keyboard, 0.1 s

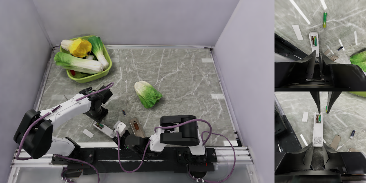R -92 950 294, -79 34 50, 54 1 84, 35. L -162 892 359, -13 98 12, 56 -3 83, 21. Camera 969, 2 86 51, 100 -3 0

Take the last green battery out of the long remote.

R> x12 L> f2
